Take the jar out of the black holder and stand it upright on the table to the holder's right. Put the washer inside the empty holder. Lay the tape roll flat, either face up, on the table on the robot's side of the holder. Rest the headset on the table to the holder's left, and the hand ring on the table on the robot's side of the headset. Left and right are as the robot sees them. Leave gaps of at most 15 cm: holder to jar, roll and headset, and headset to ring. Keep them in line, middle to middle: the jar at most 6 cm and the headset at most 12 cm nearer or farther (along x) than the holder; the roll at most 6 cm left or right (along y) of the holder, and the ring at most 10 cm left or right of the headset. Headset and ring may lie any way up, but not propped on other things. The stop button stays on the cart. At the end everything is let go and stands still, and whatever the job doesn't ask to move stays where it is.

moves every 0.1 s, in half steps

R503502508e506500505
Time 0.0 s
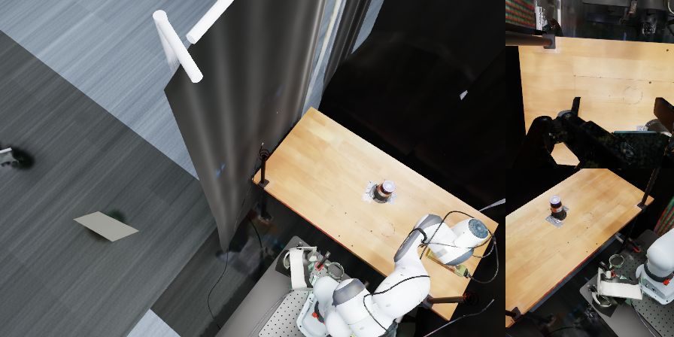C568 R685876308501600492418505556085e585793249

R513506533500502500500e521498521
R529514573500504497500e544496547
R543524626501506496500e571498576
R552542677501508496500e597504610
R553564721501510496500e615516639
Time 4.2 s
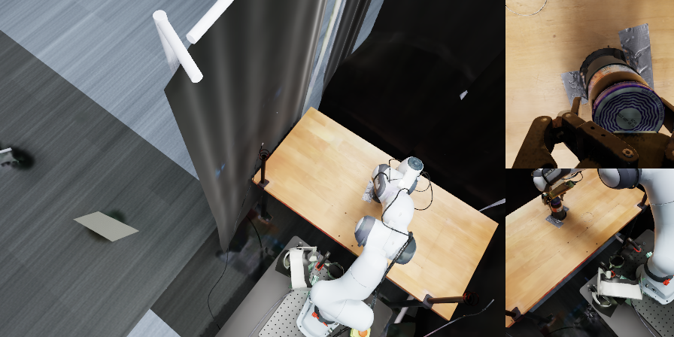C568 R676945401499600500425500566085e620823311

R488508495
R490504494
R491500495
R491500495
R491498495
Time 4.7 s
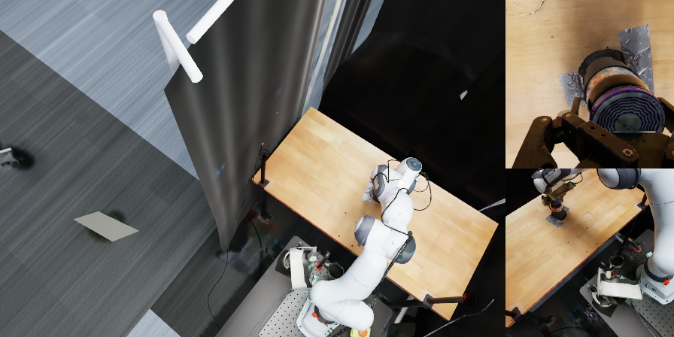C568 R675946401499600500425499566085e620823312

R494496495
R498494493
R501492493
R502492494
R501494496
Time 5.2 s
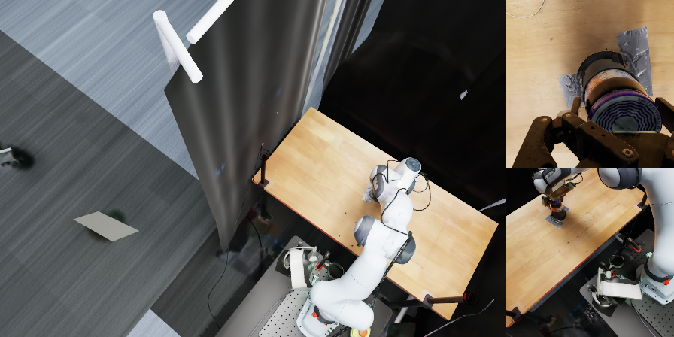C568 R675945401500600500425500566085e619822311

R503498497
hold
hold
hold
hold
hold
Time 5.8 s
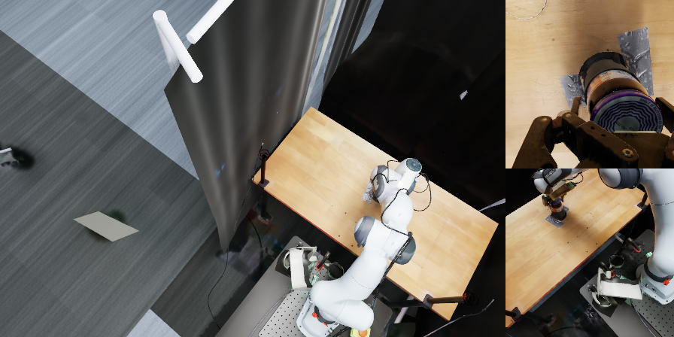C568 R675945400500600500425500566085e619822311

R500502503499500499460
R500502503499500499460
R501502501500500500460
R501502501500500500460
R501502501500500500460
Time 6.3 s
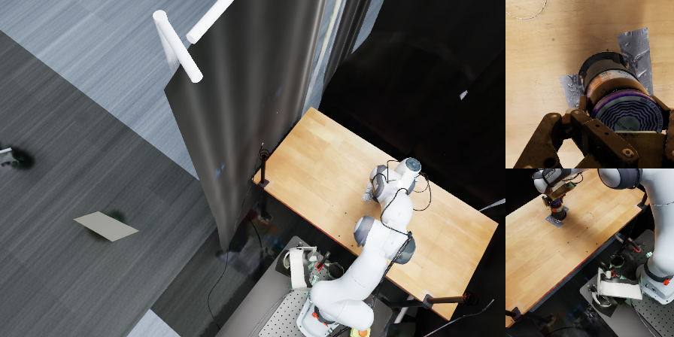C568 R675945400500600500425500566072e618822311

R501502501500500500460
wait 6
R501480501
R501456501
R501414501
R501372501
R505334497
R505356494
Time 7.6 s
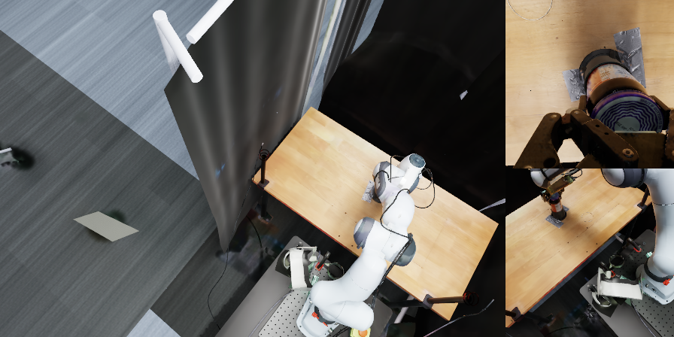C568 R675934401500600500425500566072e617819308

R508352488
R528392466
R549422447
R564446437
R573464426
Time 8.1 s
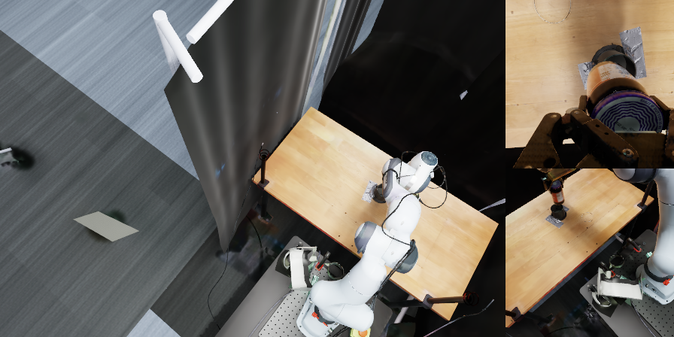C568 R682920396500600500426500568072e616813303

R573474423
R568478424
R564486428500494503490
R560494433501494501490
R557500436503494503490
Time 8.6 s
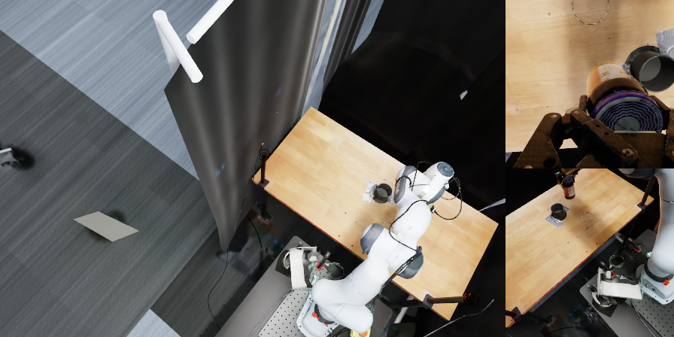C568 R696922382500600498427502568072e621814300

R547524450504494501490
R538546467504494501490
R530562478506492500490
R518570492506492500490
R511564502506494500490
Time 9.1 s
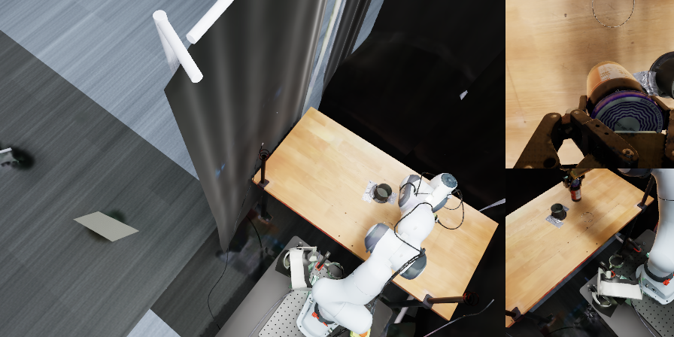C568 R702934375499600497427501568072e625816301

R507552507506494500490
R506536508506494500490
R506516508507494498490
R505508510507494498490
R503502508506494500490
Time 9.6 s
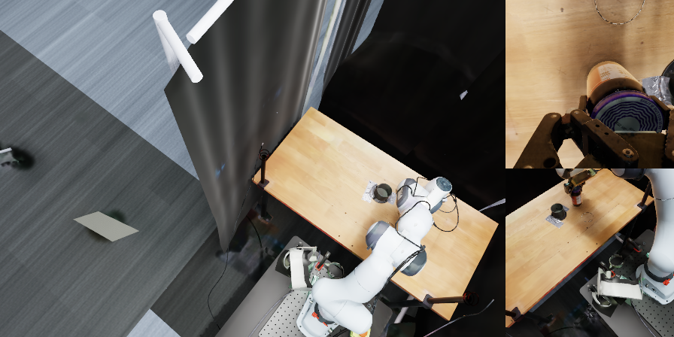C568 R703944375500600497427502568072e627821304

R503500508506494500490
R503500508506494500490
R502498510506494500490
R502502510506494500490
R502508510506494500490
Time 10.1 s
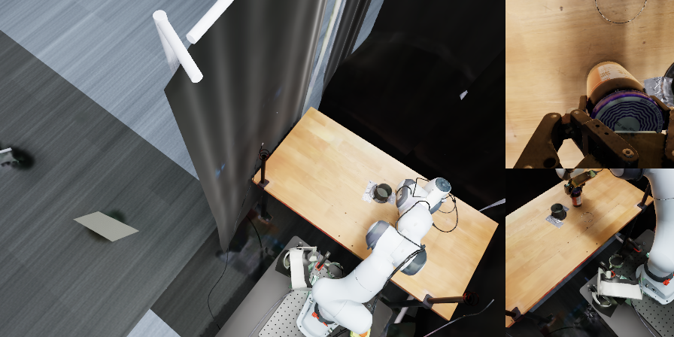C568 R703946375500600497427502568072e628821304

R501510508506494500490
R501510508506494500490
R500510506504494501490
R500510506504494501490
R499510504504494501490
R499510504504494501490
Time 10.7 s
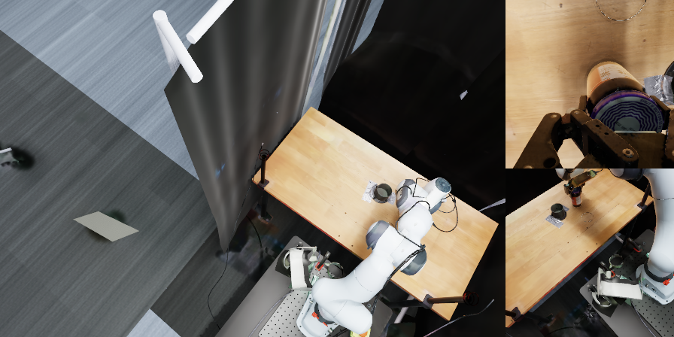C568 R703946375500600498426501568072e628821304

R499508504504494501490
R497508503
R496508502
R496508502
R494508500
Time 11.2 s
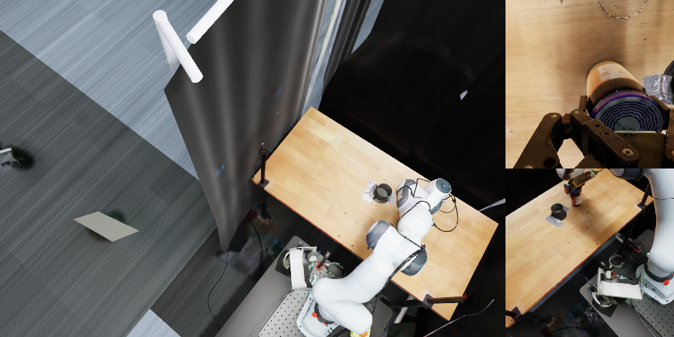C568 R703946376500600500425500566072e628822304

R496508499
R496508499
R496508499
R496508499499500501514
R496508499499500501513
R496508499499500501513
R497504500500500500507
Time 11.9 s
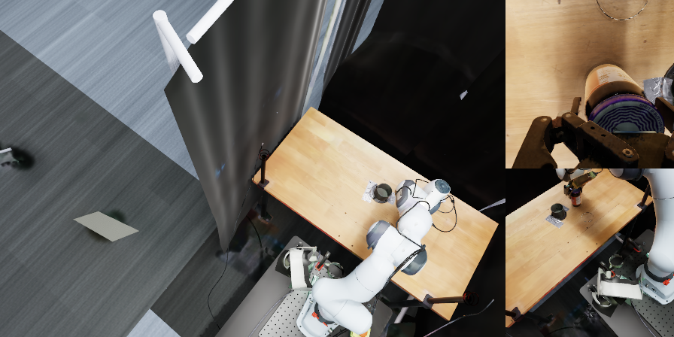C568 R703948376500600499425500566085e628822304

R503492500
R503484500
R501484499
R500484500
R500486500
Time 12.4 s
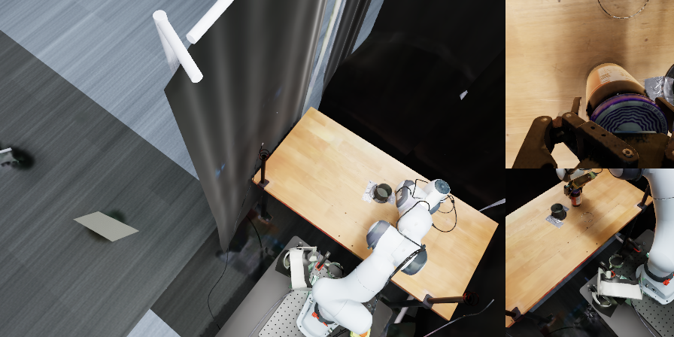C568 R703948376500600500425500566085e629822304

R499490499
R497494497
R497474495
R495452493
R494410492
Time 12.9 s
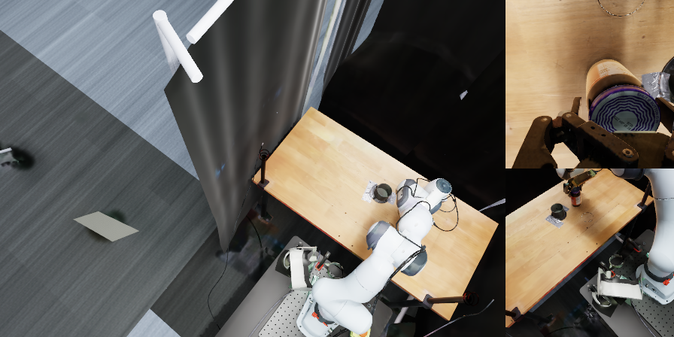C568 R703944377501600501425500566085e627820303

R492374488
R478386465497504503500
R465412440495508503500
R454448419495510503500
R446480404492512503500
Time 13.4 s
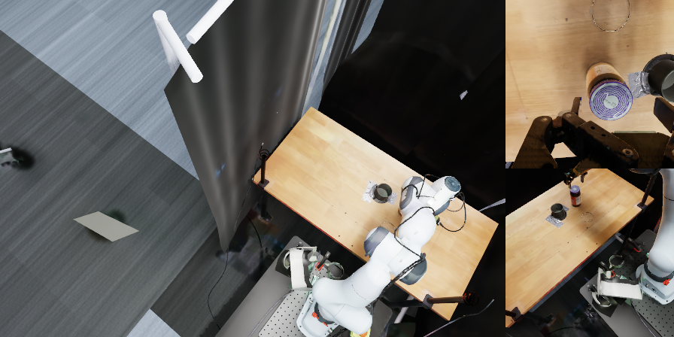C568 R700926371498600501426498567085e621811295

R440496399493514502500
R438502398493516502500
R456500423496512499500
R458498423497512497500
R460498422497514497500
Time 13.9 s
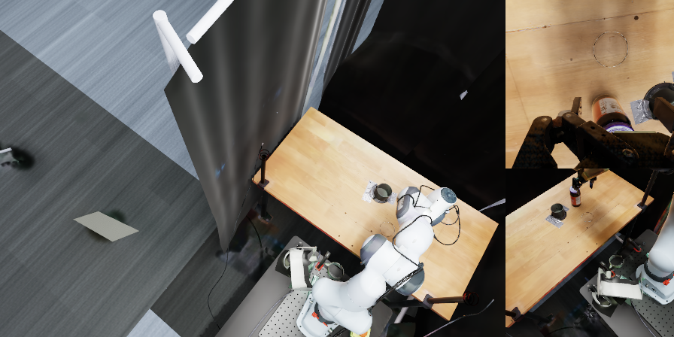C568 R690926357494600498430497571085e615803287

R455498412496516496500
R466498430497512495500
R464496429497512495500
R461496426498514496500
R458496415497514497500
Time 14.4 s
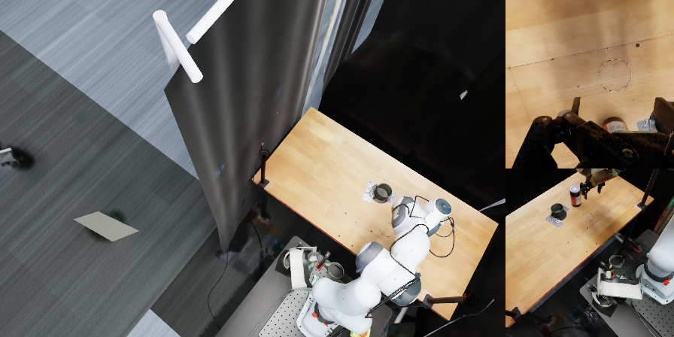C568 R681927344493600497435498576085e609798279

R469496430498512496500
R469496427498512496500
R466496424498514496500
R462498416497516497500
R472498432498514496500
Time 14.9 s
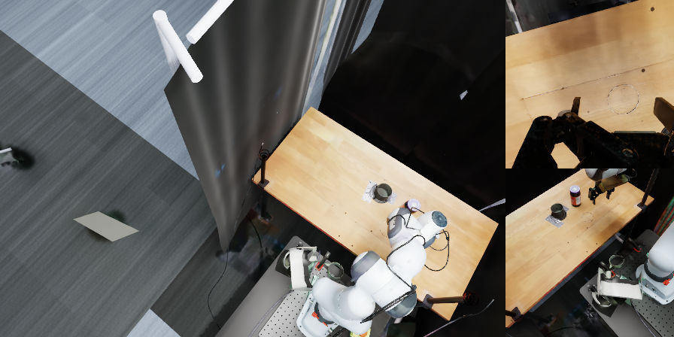C568 R674927331491599496439498580085e603795270

R474498429498514496500
R474500424498514496500
R469504414497516497500
R479502430498514496500
R480502429498514496500
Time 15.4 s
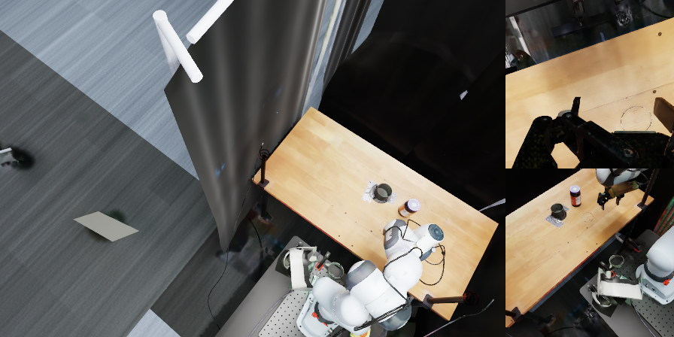C568 R667929317489599495445498583085e597793262

R480504426498514496500
R478508416498516496500
R485504433500514497500
R484506430500514497500
R487508427500516497500
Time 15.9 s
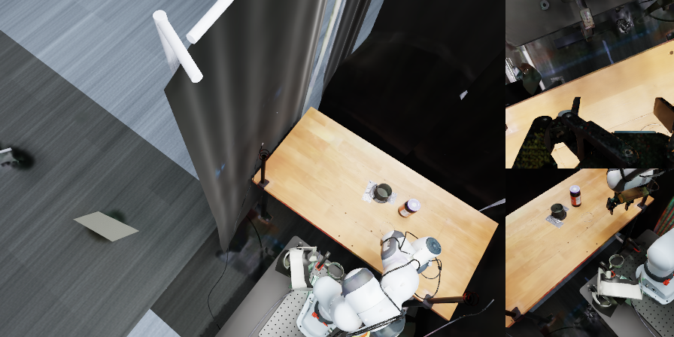C568 R662931304486599494451498587085e592792256

R486514416498516496500
R492510434498514496500
R491512431498514496500
R493514427500516497500
R492518415500518497500
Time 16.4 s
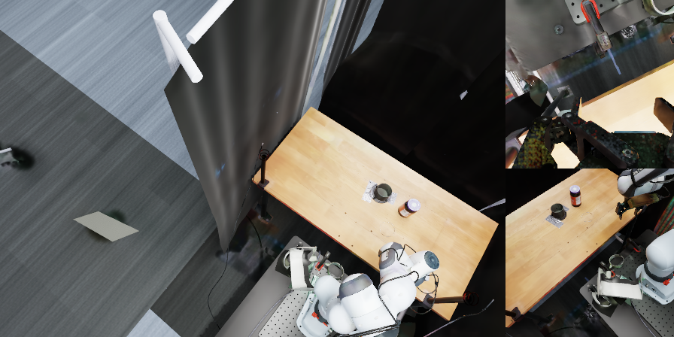C568 R658935290484599494457499590085e588792251

R499512432500516497500
R499514432500514497500
R500518428500514497500
R499524416499514499500
R504518432500512497500
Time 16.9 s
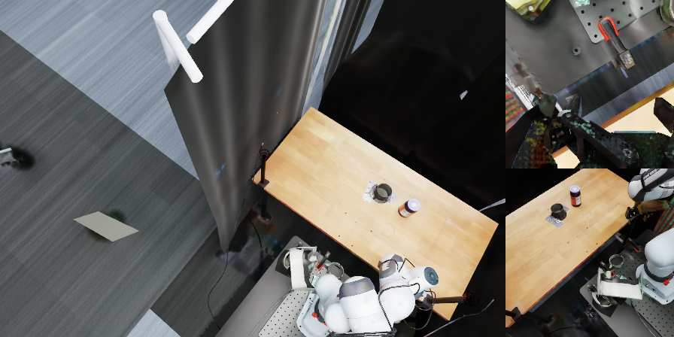C568 R655939277482598494466499594085e586793249

R504520429500510497500
R507522429499510499500
R505524425499510499500
R507524429499510499500
R511518448499506499500
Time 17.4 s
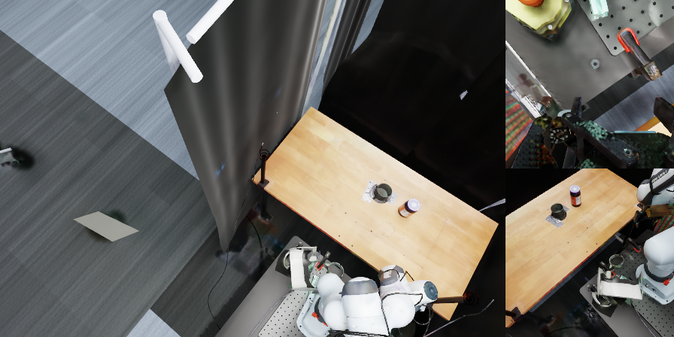C568 R653943265480598495473499596085e586793248

R513516455499504499500
R514516459499504499500
R513516458
R513514458
R513512461499502499500
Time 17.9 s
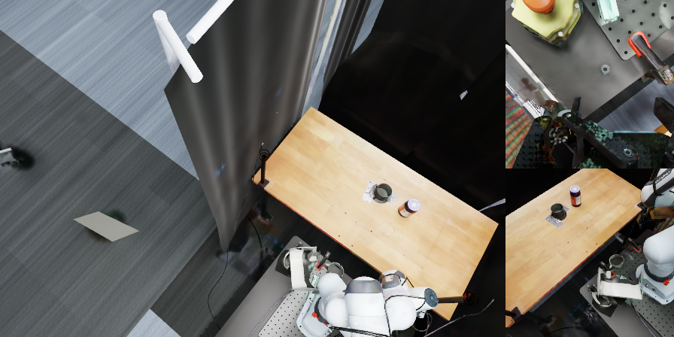C568 R652945260479598496476499597085e588793249

R515512465
R514510467497502497500
R514510467
R514510469497502497500
R515508474
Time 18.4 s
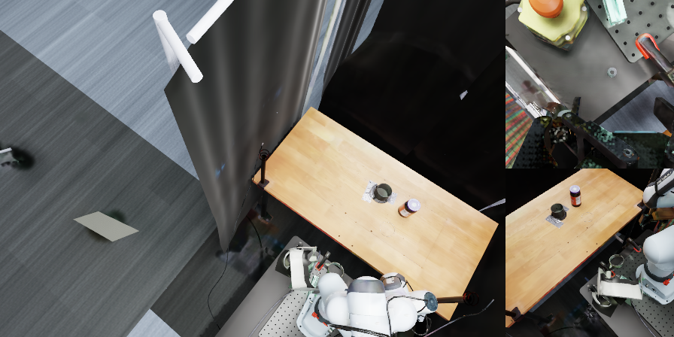C568 R651946257479598496478499598085e589793249

R516506479
R516504482
R517504483
R517502483
R517502483
